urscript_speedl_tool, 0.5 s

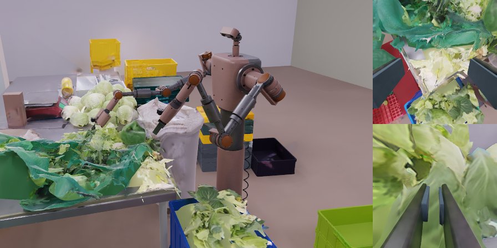R -603 764 1946, -59 76 -27, -42 -1 91, 7. L -126 538 1415, -55 82 15, 27 0 96, 78. Camera 825, 0 34 94, 100 0 0

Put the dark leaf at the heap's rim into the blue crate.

speedl(in_tool([-0.006, -0.008, 0.015, 0.00, 0.00, 0.00]), a=5) # right
rq_move(237) # right
speedl(in_tool([0.000, 0.000, 0.000, 0.00, 0.00, 0.00]), a=5) # left
rq_move(2) # left
